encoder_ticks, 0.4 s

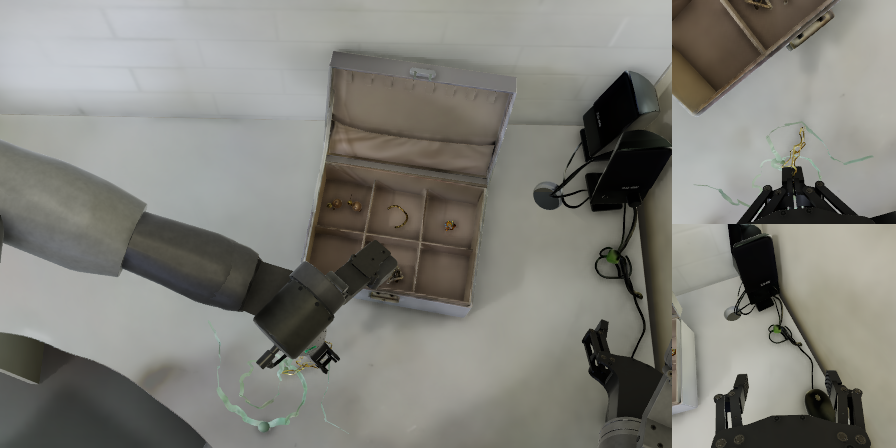R joints -8 20 -2 -124 29 60 -12, 467 -223 213, 80 11 -59, 14 -99 0, 72. L joints -67 38 99 -109 -145 25 72, 298 98 72, 4 0 -100, -23 -97 0, 1. Camera 156 -27 1119, 27 16 -95, 51 -86 0
1955,2272,2023,632,2381,2731,1912,72,1289,2475,3176,809,401,2330,2868,1

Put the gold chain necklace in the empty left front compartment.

1955,2272,2023,632,2381,2731,1912,72,1201,2531,3133,693,363,2408,2899,0
